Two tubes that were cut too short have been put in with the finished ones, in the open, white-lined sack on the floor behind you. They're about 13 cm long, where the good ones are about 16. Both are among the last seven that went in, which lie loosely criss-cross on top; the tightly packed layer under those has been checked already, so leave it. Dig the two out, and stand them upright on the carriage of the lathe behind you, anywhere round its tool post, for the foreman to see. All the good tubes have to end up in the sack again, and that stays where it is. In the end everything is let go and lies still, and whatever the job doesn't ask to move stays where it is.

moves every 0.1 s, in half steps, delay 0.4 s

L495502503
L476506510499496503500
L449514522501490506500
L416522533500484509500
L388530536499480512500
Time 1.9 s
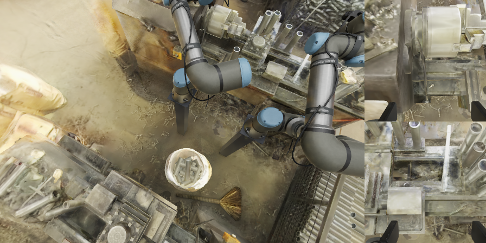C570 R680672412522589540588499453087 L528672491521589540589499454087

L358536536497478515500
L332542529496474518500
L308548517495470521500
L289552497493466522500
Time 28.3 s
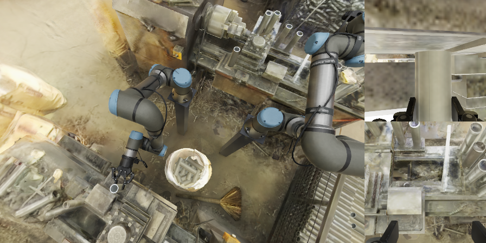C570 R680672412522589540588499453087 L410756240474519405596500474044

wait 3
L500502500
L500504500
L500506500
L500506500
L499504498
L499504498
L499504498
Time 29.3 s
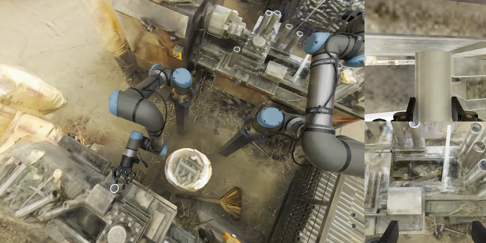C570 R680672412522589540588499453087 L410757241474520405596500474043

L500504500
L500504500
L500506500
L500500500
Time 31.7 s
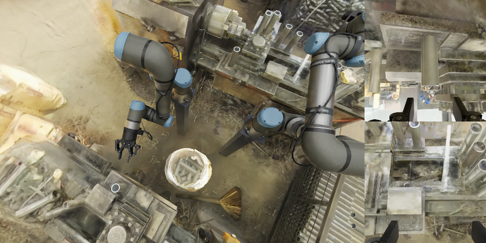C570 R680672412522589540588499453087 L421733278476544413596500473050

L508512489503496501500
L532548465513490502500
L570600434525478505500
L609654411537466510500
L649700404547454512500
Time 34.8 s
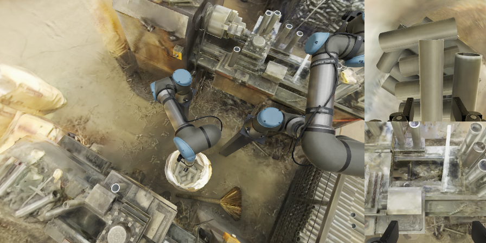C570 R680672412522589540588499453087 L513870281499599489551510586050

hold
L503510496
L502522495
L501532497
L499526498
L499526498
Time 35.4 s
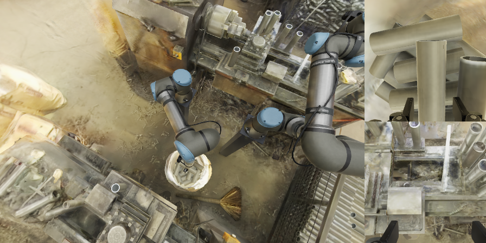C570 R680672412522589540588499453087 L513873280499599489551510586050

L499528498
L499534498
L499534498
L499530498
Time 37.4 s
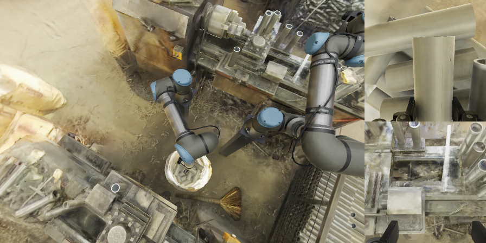C570 R680672412522589540588499453087 L513885279499599488550510586044

L510486481497484499490
L515490472496470500490
L517498468496458500490
L516500469496458500490
L517498468496458500490
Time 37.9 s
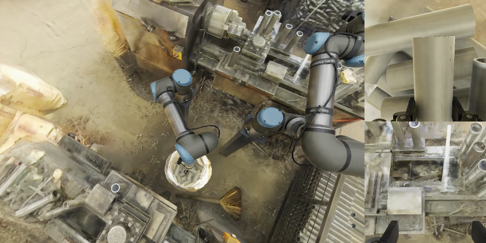C570 R680672412522589540588499453087 L513883278499599489549510587044

L516498469496460500490
L516500469496460500490
L516498469496458500490
L516500471496458500490
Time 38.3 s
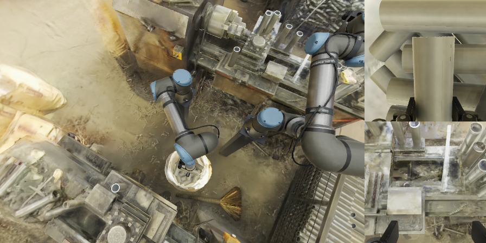C570 R680672412522589540588499453087 L516883272503599486524513596044

L516500471496458500490
L516500467496460500490
L516500469496460500490
L510500481498474501490
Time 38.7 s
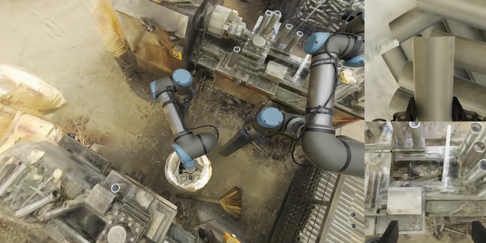C570 R680672412522589540588499453087 L519883267506599485498515599044

L506504490498490501490
L503508494
L504508491
L502506495
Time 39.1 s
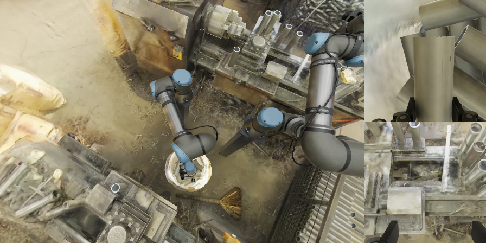C570 R680672412522589540588499453087 L522883262510598485474517595044

L502502499500498500514
L502500499500498500506
L500500500500500500506
hold
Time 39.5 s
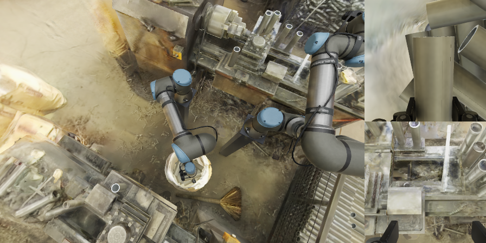C570 R680672412522589540588499453087 L522884261509598485475517595044

L497454506
L491410514
L494422510
L498466501
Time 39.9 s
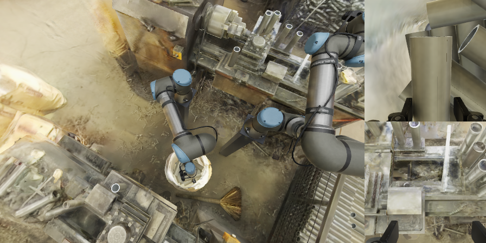C570 R680672412522589540588499453087 L523885261509598485474517595050

hold
hold
hold
L500500500
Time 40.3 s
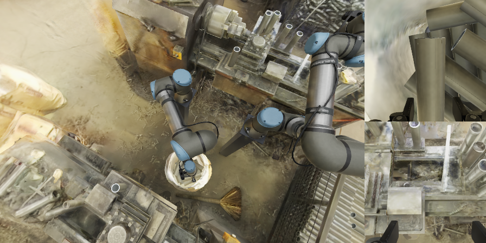C570 R680672412522589540588499453087 L521873263509598485474517595050

L498500501502504499500
L496502502504512498500
L494504505505520497500
L493502504505526497500
L490504507507532496500
L489506508510538497500
L487506509512542496500
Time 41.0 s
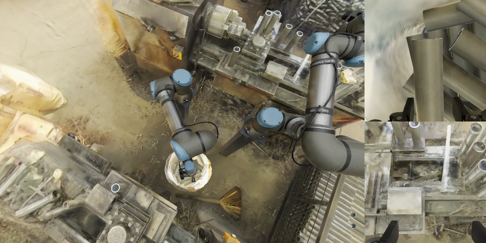C570 R680672412522589540588499453087 L521874263509599486481516597050

L488504511512546498500
L486504512512550498500
L486504512512554498500
L482506514514558497500
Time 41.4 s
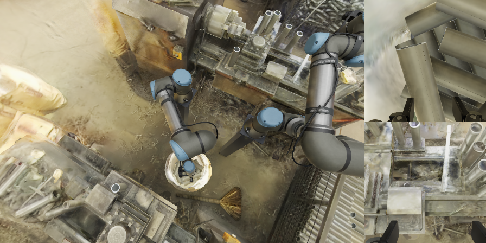C570 R680672412522589540588499453087 L519875265508599490503510599050

L484504513514560497500
L484504513515562499500
L484504513514562502500
L482504514514562502500
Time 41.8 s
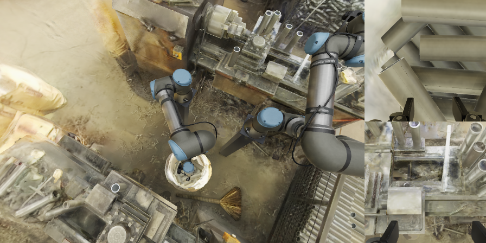C570 R680672412522589540588499453087 L516876268507600496537501593050

L483504515513562502500
L483502515513564502500
L485502515513564504500
L483502515513562504500
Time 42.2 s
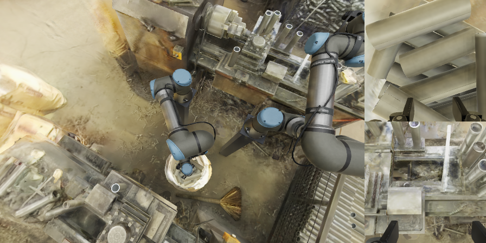C570 R680672412522589540588499453087 L513877271506600502566494575050

L487502514512558505500
L486500512510556506500
L486500512510554506500
L486500512510550506500
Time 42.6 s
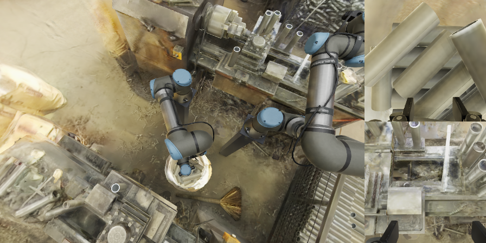C570 R680672412522589540588499453087 L510878274506599509593491537050

L489500510510546506500
L491500509508540507500
L492500506507536505500
L492500506505530506500
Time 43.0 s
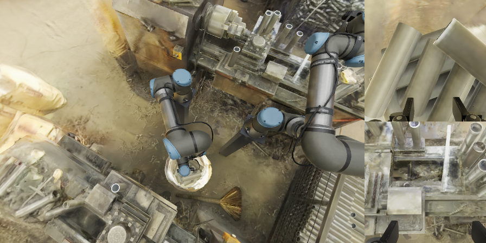C570 R680672412522589540588499453087 L507878277506599513600493506050

L494498505505526504500
L496498502504518503500
L498498501503510501500
hold
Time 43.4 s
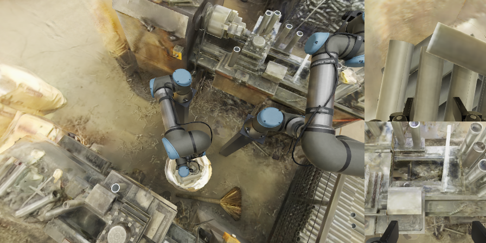C570 R680672412522589540588499453087 L505878279506598517598498478050

hold
hold
hold
hold
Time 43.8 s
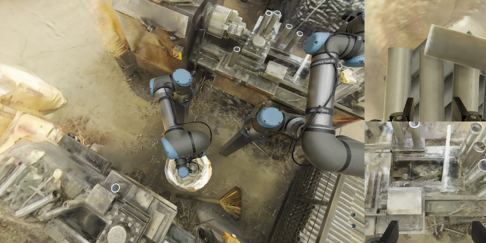C570 R680672412522589540588499453087 L505878280506598519596500471050

L501512502
L502524504
L503534505
L503534505500502500500
L503532505
L502532508
L502534508
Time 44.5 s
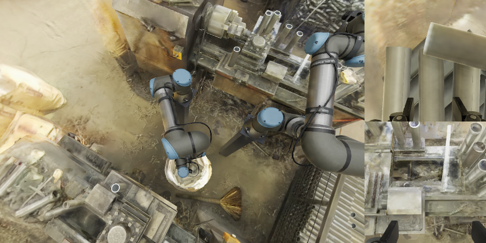C570 R680672412522589540588499453087 L505881280506598518595500470050

L503536510
L502536508
L503534510
L502534508
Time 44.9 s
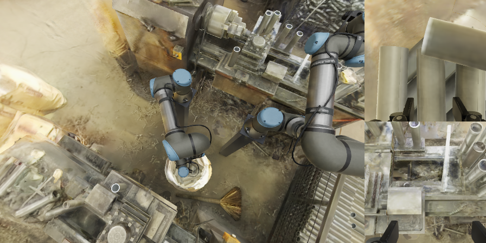C570 R680672412522589540588499453087 L506887280506598518595500469050

L503532510
L502522508
L501514506
L499506503
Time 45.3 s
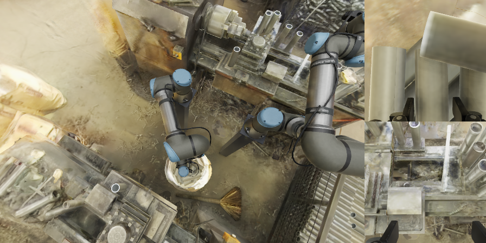C570 R680672412522589540588499453087 L506893281506598518595500469050

L499502503
L499500503500500500460
L499500503500500500460
L501500502500500500460
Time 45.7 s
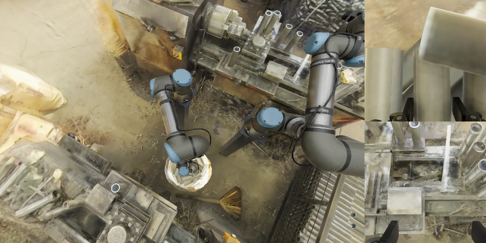C570 R680672412522589540588499453087 L506895282506598518595500469050

L501500502500500500460
L501500502500500500460
L500500500500500500460
hold
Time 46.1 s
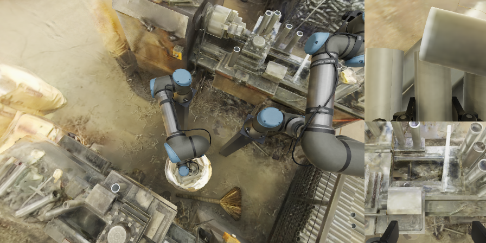C570 R680672412522589540588499453087 L506895282506598518595500469044

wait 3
L497500490
L494498480
L487492475
L484488479
L480476488
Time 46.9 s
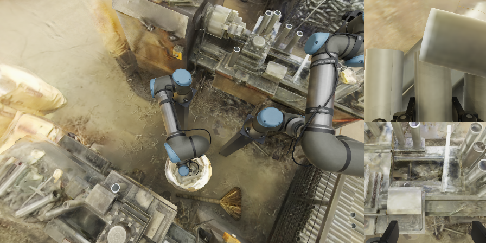C570 R680672412522589540588499453087 L506895282506598518595500469044

L478466493
L474446502
L473434505
L482404505
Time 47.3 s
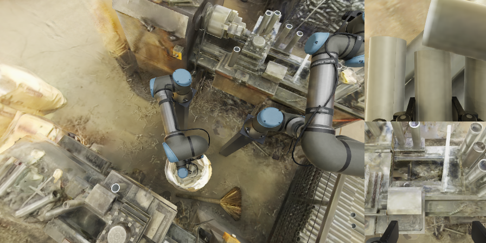C570 R680672412522589540588499453087 L504893278506598518595500469044

L493382499
L511370494
L521374493
L520422494
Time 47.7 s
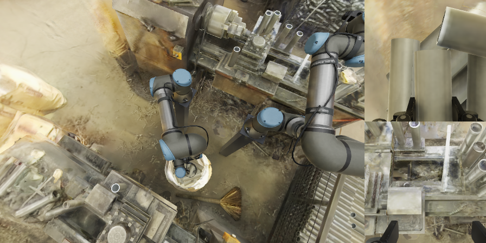C570 R680672412522589540588499453087 L500884279506598518595500469044

L509466495
hold
hold
hold
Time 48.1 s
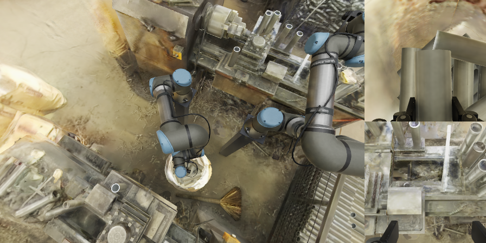C570 R680672412522589540588499453087 L502860278506598518595500469044

L497466499490500503490
L492432497482500505490
L477394491469498509490
L465384485464498512490
L450380481459498512490
L442384480459500512490
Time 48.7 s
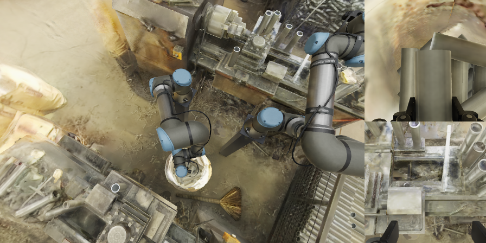C570 R680672412522589540588499453087 L501854278505599513595500469044

L437386479457500513490
L437386479457500513490
L437386479457498513490
L436386481457498513490
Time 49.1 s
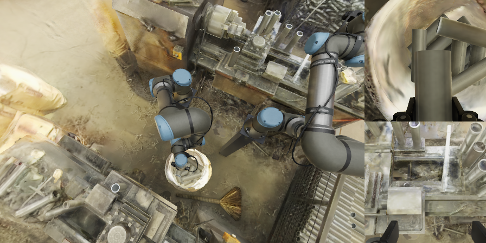C570 R680672412522589540588499453087 L495836276498600492596499470044

L436386481457500513490
L435384480457500513490
L437384479457500513490
L436384481457498513490
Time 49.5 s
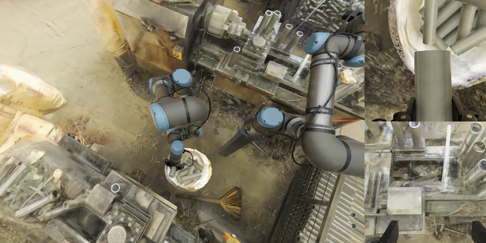C570 R680672412522589540588499453087 L482813272489592462596499471044

L438386481457500513490
L437386479457500513490
L439386469457500513490
L439386462457498513490
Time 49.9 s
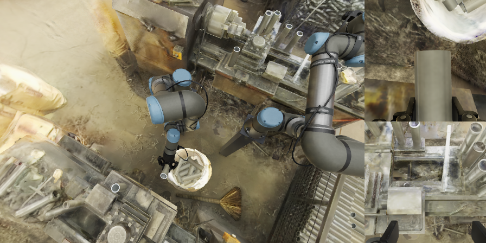C570 R680672412522589540588499453087 L472794268483579441596500472044

L445388447457498513490
L450392438459500512490
L457400426461500511490
L460406419463500510490
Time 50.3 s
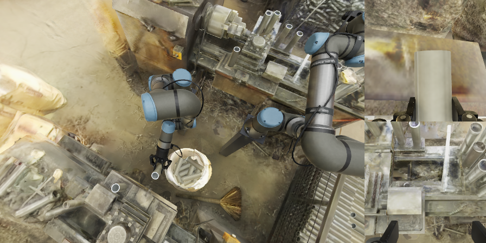C570 R680672412522589540588499453087 L460773263478559422596500472044

L469420419467498510490
L475432425472500508490
L486462456484500504490
L493484483492500502490
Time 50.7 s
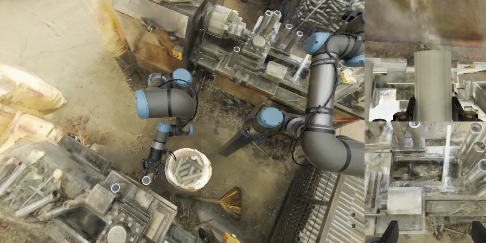C570 R680672412522589540588499453087 L451752249474531409596500473044

hold
hold
hold
hold
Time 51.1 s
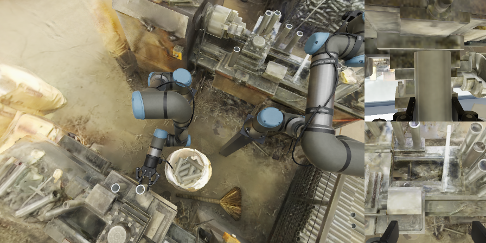C570 R680672412522589540588499453087 L448743239474519405596500473044

L494512480
L485538438
L474562403
L474558412
L486532456
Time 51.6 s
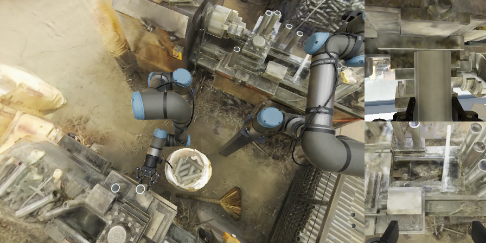C570 R680672412522589540588499453087 L447743239474519405596500473044

L496510488
hold
hold
hold
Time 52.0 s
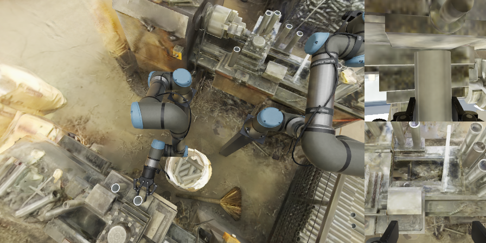C570 R680672412522589540588499453087 L444752225474518405596500473044

hold
L500502500
L500504500
L500504500
L500504500
L500504500
L500506500
L500506500
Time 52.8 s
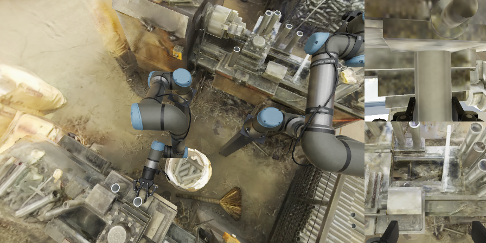C570 R680672412522589540588499453087 L443753225474519405596500473044

L500506500
L500506500
L500500500
hold
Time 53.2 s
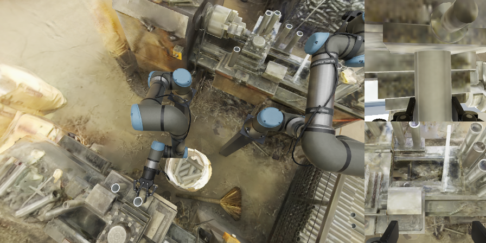C570 R680672412522589540588499453087 L443754225474519405596500473044

hold
hold
L500500500500500500523
L500500500500500500523
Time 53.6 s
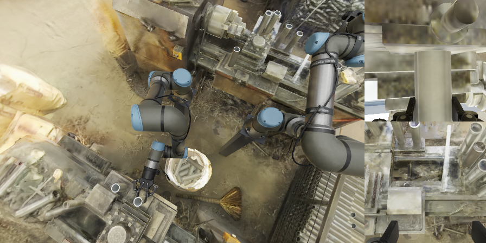C570 R680672412522589540588499453087 L443754224474518405596500473044

L500500500500500500523
L501500502500500500517
L511472539500500500506
L522444577
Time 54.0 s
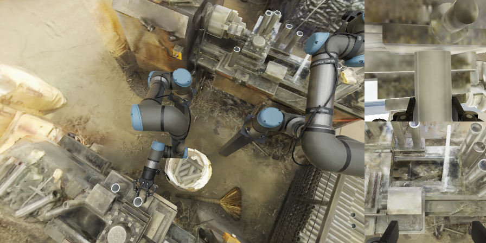C570 R680672412522589540588499453087 L443754224474518405596500473049

L530424604
L529426602
L529426602497500499521
L529424602497500499521
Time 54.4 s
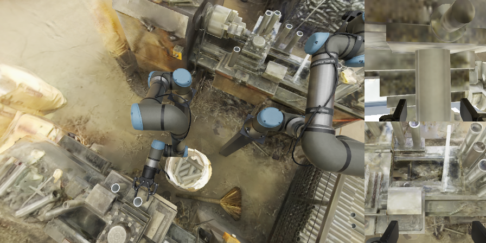C570 R680672412522589540588499453087 L444752229474519405596500473066

L518452565498500501520
L509478527500500500508
L501500497
hold
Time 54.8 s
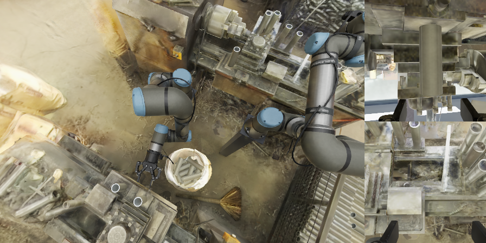C570 R680672412522589540588499453087 L450737250474518405596500473079

hold
hold
hold
hold
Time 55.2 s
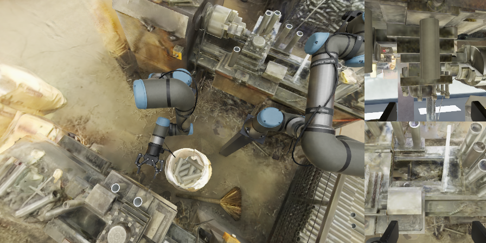C570 R680672412522589540588499453087 L451734254474518405596500473087

hold
hold
hold
hold
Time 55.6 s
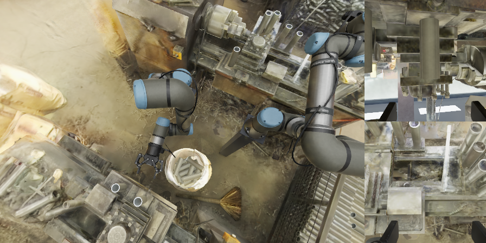C570 R680672412522589540588499453087 L451734253474518405596500473087

hold
hold
hold
hold
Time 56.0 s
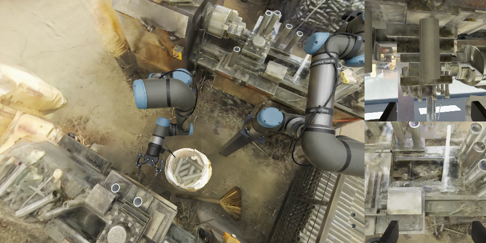C570 R680672412522589540588499453087 L451734253474518405596500473087

done
